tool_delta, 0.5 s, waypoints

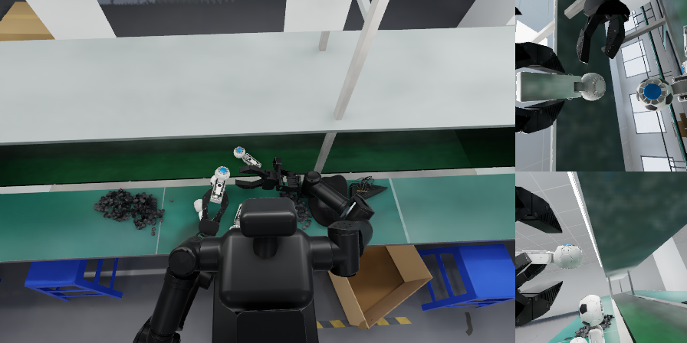R -95 1041 514, -96 -27 0, -27 94 -22, 81. L -168 1004 426, 25 -39 89, -96 -24 16, 48. Camera 1290, 0 89 46, 100 1 0

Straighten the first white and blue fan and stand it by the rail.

R501498550499499502501 L499500501500499500456
